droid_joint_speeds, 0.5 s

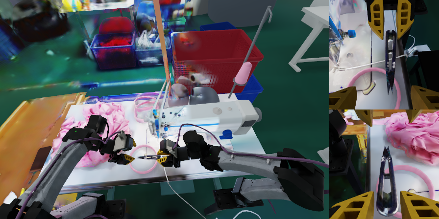R joints 52 75 32 18 -30 -12, 163 32 257, 9 93 -36, 99 -10 -1, 23. L joints -11 69 57 -67 53 78, 181 141 295, -4 -80 -59, -100 7 -3, 51. Camera -91 11 907, 62 -3 -78, -8 -100 -3

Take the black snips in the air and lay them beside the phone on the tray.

[0.00, 0.00, -0.01, 0.01, 0.00, 0.00, 1.00, 0.00, 0.01, 0.01, -0.01, 0.00, 0.00, 0.45]
